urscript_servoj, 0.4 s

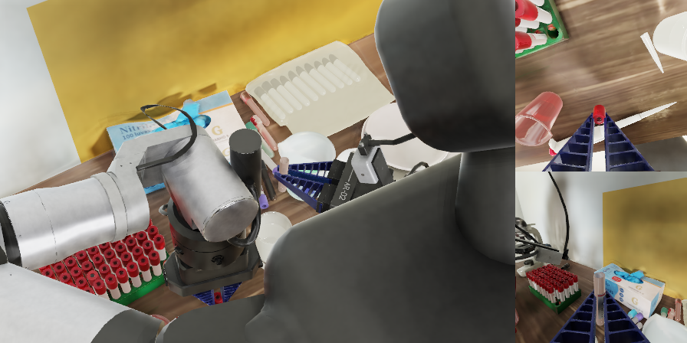R joints 4 -38 40 -115 -38 -9 -110, 351 -21 173, 74 67 0, 67 -74 0, 11. L joints -72 54 -81 -120 70 76 14, 261 124 77, 1 -1 -100, -18 -98 0, 14. Camera -130 260 977, 51 -26 -82, -45 -89 0
servoj([0.0655, -0.6642, 0.7020, -2.0076, -0.6715, -0.1555, -1.9183]) # right
rq_move(229) # right
servoj([-1.2516, 0.9485, -1.4159, -2.0922, 1.2200, 1.3281, 0.2491]) # left
rq_move(220) # left

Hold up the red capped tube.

rq_move(255) # right
servoj([-1.1677, 0.8764, -1.4828, -1.9704, 1.1154, 1.2468, 0.2790]) # left
rq_move(255) # left
